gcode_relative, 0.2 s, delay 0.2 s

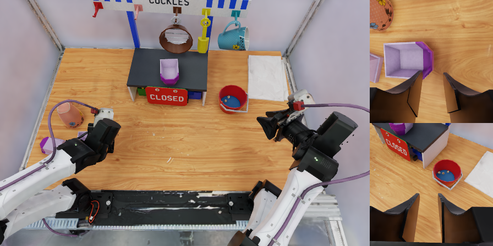R 218 -290 263, 83 51 -23, 52 -85 2, 29. L 214 259 67, 68 23 -69, 5 -96 -27, 35. Camera -112 -39 855, 46 -1 -89, 0 -100 2

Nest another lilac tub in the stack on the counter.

T1 G91 G1 X0.0 Y0.0 Z0.0 A0.0 B0.0 C0.0 S29.7
T2 G91 G1 X10.5 Y2.8 Z-6.4 A-0.3 B-0.5 C0.3 S36.3
